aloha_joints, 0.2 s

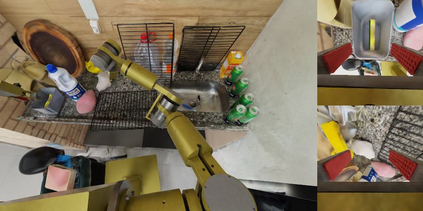R joints -26 102 -143 61 38 -79 -45, 660 -38 304, 37 35 -86, -90 -12 -43, 81. L joints -145 -71 126 -93 -43 116 -33, 566 407 299, 20 -2 -98, -12 -99 -1, 81. Torso joints 219. Base. Camera 94 -281 916, 46 -4 -88, -14 -99 -2
[-2.536, -1.244, 2.204, -1.615, -0.748, 2.027, -0.585, 0.97, -0.460, 1.775, -2.504, 1.073, 0.667, -1.382, -0.793, 0.98, 0.219, 0.000, 0.000, 0.000]

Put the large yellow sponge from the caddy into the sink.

[-2.536, -1.244, 2.204, -1.615, -0.748, 2.027, -0.585, 1.00, -0.422, 1.840, -2.633, 0.999, 0.586, -1.299, -0.803, 1.00, 0.219, 0.000, 0.000, 0.000]
